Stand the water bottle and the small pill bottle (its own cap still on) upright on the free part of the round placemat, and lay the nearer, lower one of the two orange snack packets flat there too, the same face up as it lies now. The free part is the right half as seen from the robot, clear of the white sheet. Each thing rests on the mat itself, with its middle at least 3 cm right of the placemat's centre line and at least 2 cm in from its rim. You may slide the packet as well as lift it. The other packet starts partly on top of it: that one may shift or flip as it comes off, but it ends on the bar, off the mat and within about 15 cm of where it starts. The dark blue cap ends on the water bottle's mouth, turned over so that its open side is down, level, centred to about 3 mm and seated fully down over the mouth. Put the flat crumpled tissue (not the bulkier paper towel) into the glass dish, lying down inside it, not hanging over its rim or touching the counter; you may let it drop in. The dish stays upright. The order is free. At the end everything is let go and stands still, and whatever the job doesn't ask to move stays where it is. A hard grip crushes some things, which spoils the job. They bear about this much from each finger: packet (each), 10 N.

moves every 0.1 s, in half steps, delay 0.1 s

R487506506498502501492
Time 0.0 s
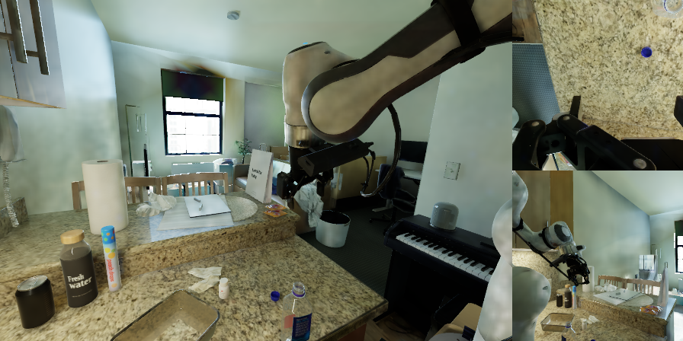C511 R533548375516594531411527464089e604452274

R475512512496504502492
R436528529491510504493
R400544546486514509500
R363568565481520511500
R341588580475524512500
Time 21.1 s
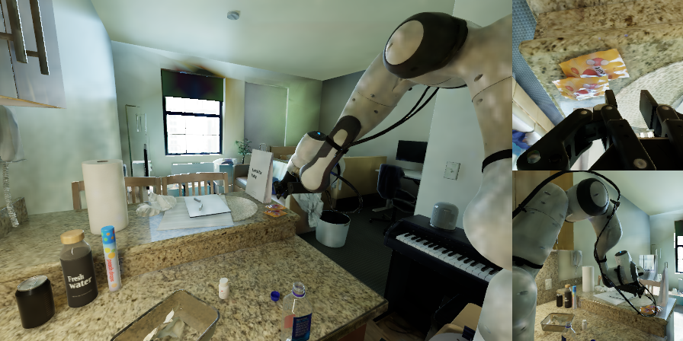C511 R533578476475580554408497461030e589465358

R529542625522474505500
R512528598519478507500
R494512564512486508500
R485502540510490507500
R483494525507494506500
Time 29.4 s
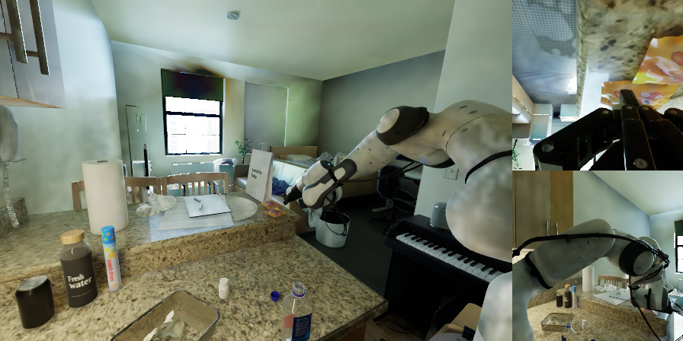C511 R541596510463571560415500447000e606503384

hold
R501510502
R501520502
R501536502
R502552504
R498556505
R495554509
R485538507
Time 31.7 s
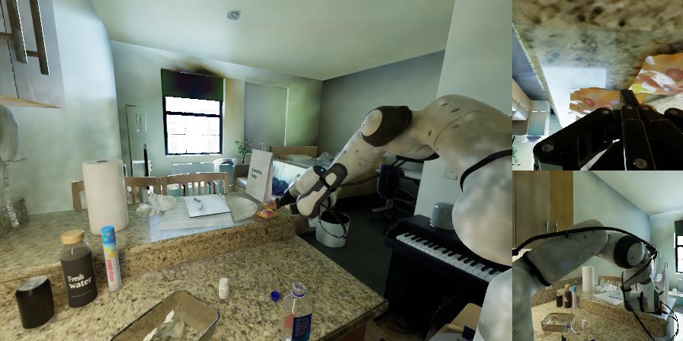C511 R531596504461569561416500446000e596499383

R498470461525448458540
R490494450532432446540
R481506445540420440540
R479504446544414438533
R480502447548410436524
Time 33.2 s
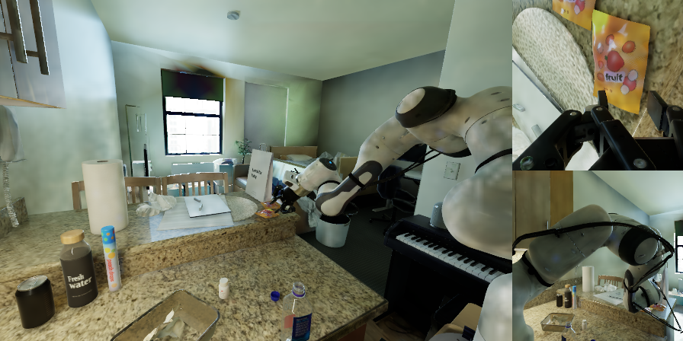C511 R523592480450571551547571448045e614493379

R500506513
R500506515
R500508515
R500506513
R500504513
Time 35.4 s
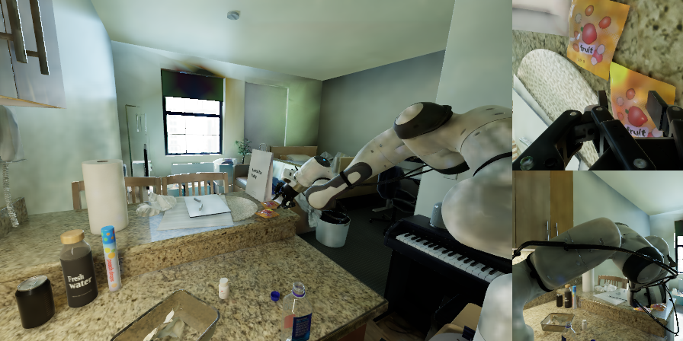C511 R528593500457572555544570443045e615505383

R506530570503510501500
R501544550501506502500
R496550530
R498550519
R493532508
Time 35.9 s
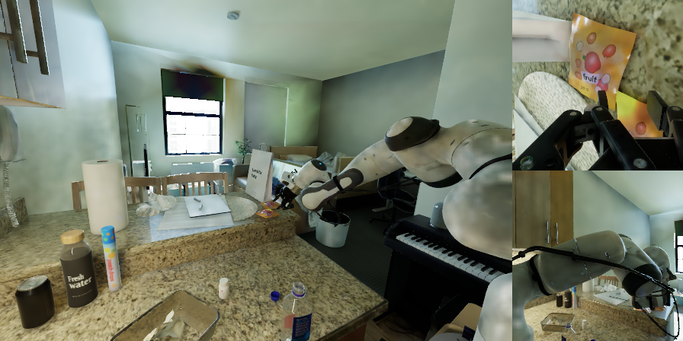C511 R529601508459572556541569441045e611513386

R487514500
R476500491
R468500479
R467500471
R466500465
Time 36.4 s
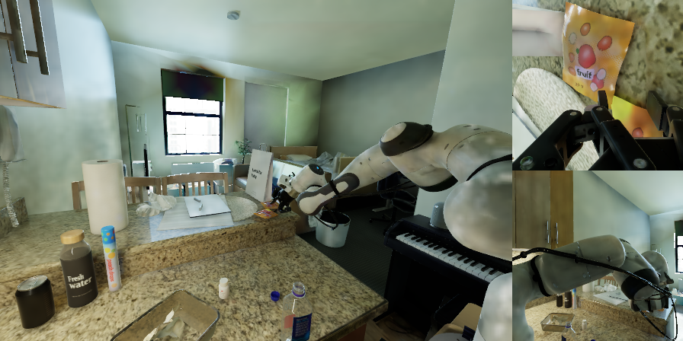C511 R524602507458571556541570442045e608515387

R472500462
R478500462
R499490474
R516480486
R523450483
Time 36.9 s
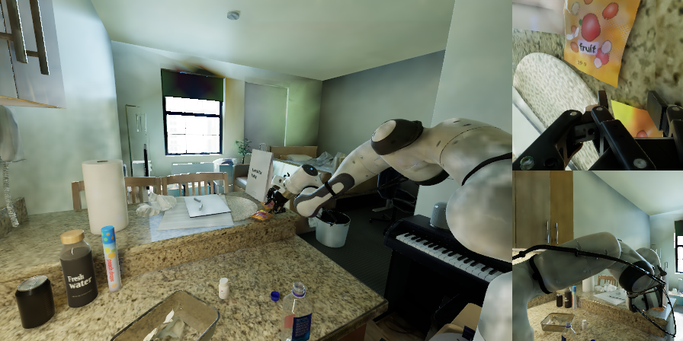C511 R518602504458571557541570442044e604511386

R524420476
R509426443
R497448413
R490474397
R494488395498500496500
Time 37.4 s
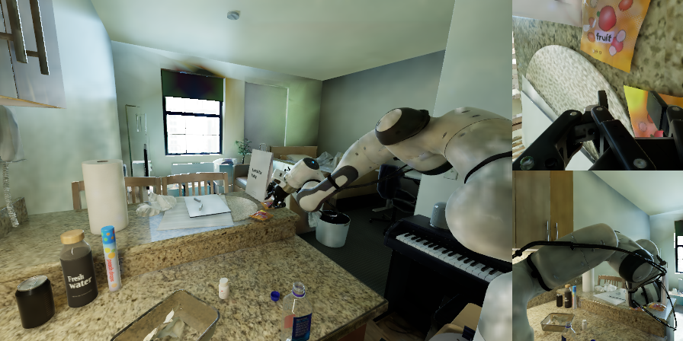C511 R516594496458570557541571443044e601502384

R499490408
R504484423
R508480437
R511480447
R515486456
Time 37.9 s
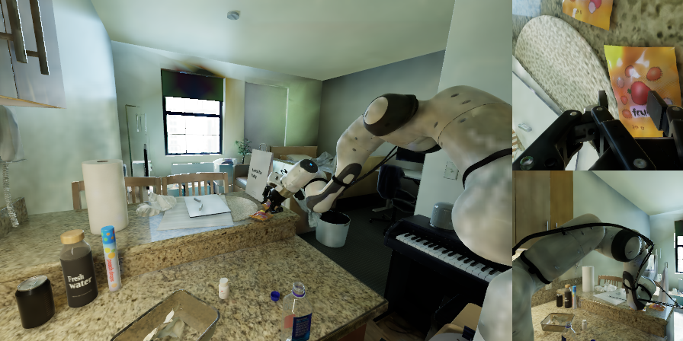C511 R512594486458570557542571443044e595494381

R517490459
R516494464
R516496464497502499500
R516496464
R517496466
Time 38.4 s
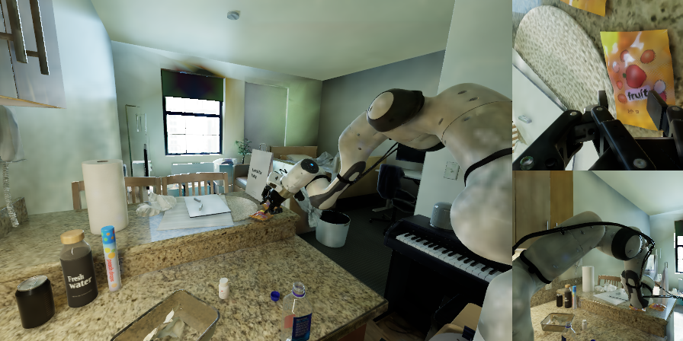C511 R511594482457570557541571443044e596493381

R520494471
R520494476
R521494479
R522494481
R523494483
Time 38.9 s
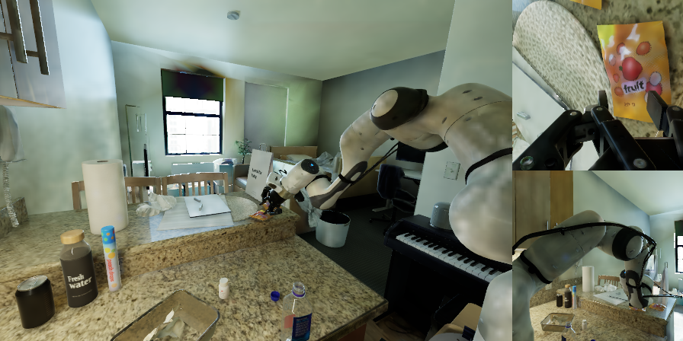C511 R510594481457570557541571443044e598492380

R523494483
R520494486
R515494489
R508496494
R501498497
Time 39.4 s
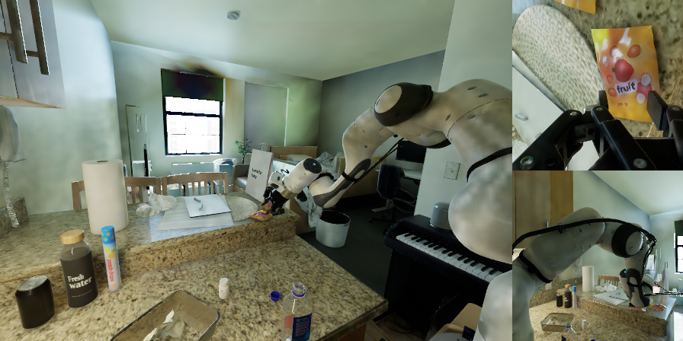C511 R513593479458571557542570442044e599490379

hold
R496502502
R496504502
R497502503
R497502503
R497502503
R497502503
R497502503
R497502503
R497502503
R497502503
R497502503
R497502503
R497502503
R497502503
R501504502503492503500
R505506502507484506500
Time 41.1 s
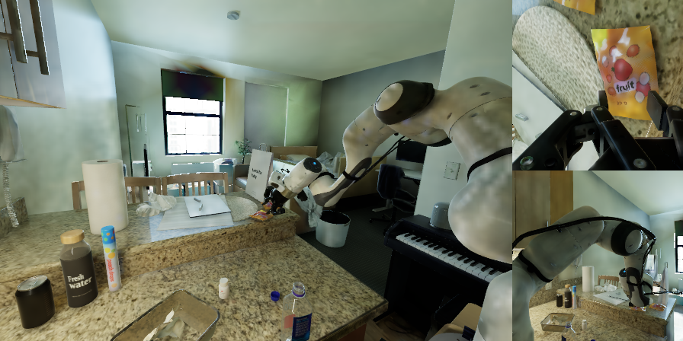C511 R513593479459571557542570443044e601490379

R511508499512472512500
R520510500514462520500
R525520502513462523500
R524532504511464524500
R511538506508474518500
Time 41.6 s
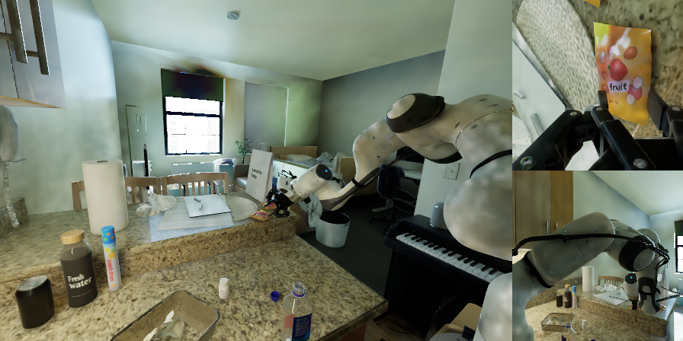C511 R517596478445564553548577457044e610500382

R495538504507482515500
R476520509507488510500
R462500513506490508500
R455486521507498506500
R451480527506502504500
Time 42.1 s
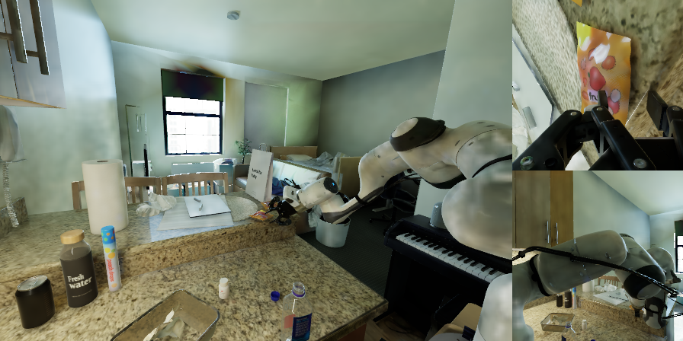C511 R516603480439561551546579460044e615513385

R448482531505508502500
R500500500500500500500
R500500500
R507504497
R507504497
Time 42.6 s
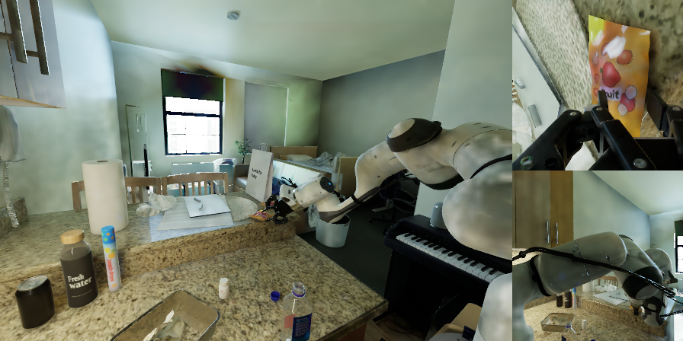C511 R513602480439560552545580461045e613513386

R509500496
R511498495
R513494494
R515492493499498498500
R506492499499500498500
R497492503499504498500
R485494511499508498500
R473494519499512498500
R464496527499516498500
R456500533500520496500
R450504534500520496500
R449504532499518498500
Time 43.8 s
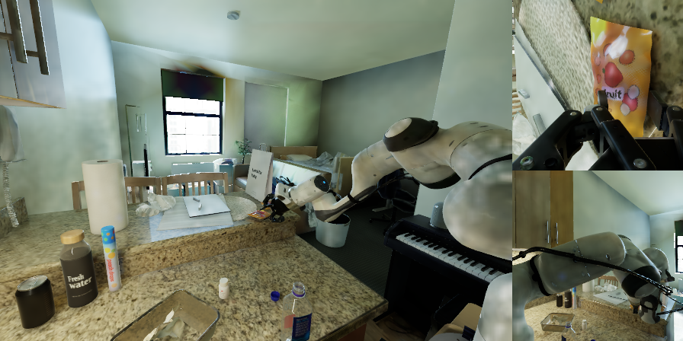C511 R509601484443560556542580457045e609513386

R451504532497518499500
R455504532497516499500
R463502535497516497500
R470500536496516495500
R476500538495514494500
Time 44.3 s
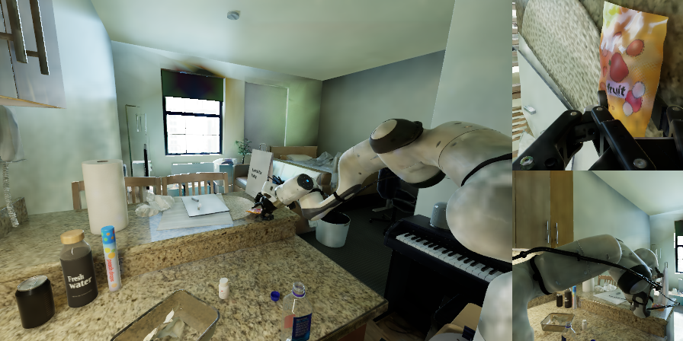C511 R499601490450562561537579450044e598514387

R477500537496512491500
R480500538496512491500
R480500538496510491500
R483502539496510491500
R483502541496510491500
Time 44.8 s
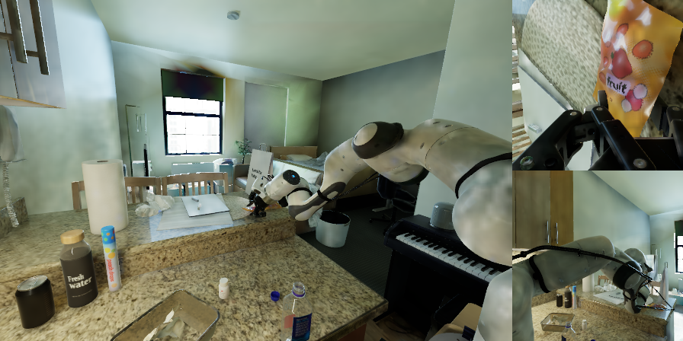C511 R494601496457566562535575445045e589515387

R482502543497510493500
R480506547497508493500
R474508549496508495500
R473512547494506496500
R482510537
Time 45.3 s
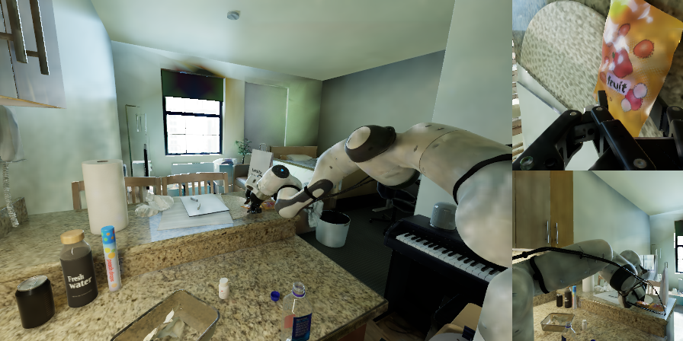C511 R489601503464570562535572440045e584519386

R487512534
R492510535
R493512532497502499500
R495512528
R495512527
